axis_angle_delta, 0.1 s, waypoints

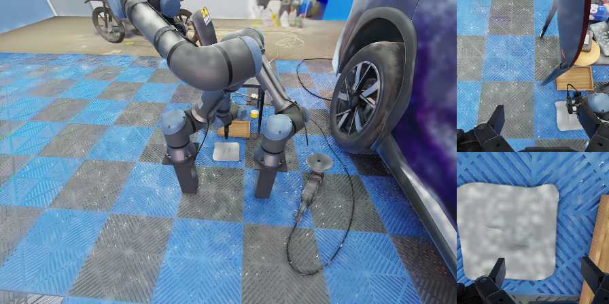R 407 29 107, 0 0 -100, 100 7 0, 88. L 375 286 746, 49 -1 -87, 1 -100 2, 87. Camera -652 -67 1054, 68 5 -73, 8 -100 0

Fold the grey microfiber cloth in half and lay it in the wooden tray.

right position: 0.9 0.0 -6.2; rotation: -0.51 0.60 0.61 0.4
